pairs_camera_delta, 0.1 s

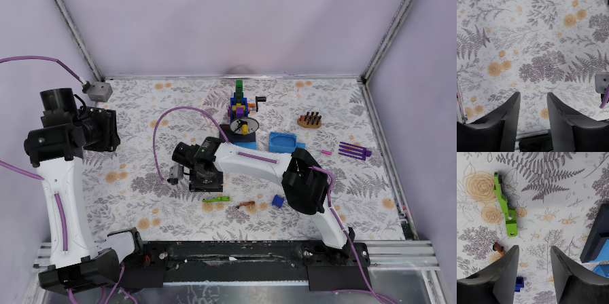R -38 104 963, -9 38 92, -2 -93 38, 36. L -307 -36 776, 12 -23 97, 99 14 -9, 30. Camera 958, 0 -51 -86

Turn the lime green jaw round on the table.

R: position x=+17 y=+20 z=-3 rotation rx=-6.5 ry=+4.5 rz=-0.4 | L: grip=-1
